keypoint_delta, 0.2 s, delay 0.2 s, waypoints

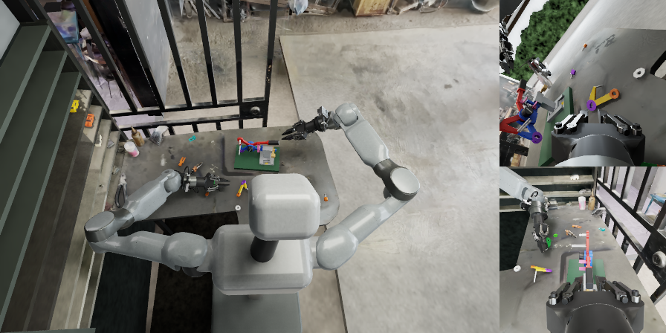R 160 1056 757, -78 62 7, 7 -3 100, 24. L -110 1224 594, 89 43 17, -21 71 -67, 20. Camera 1283, 0 87 49, 100 0 0

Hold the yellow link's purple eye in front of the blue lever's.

R488509490503504501497500491 L482485496496506501496514495
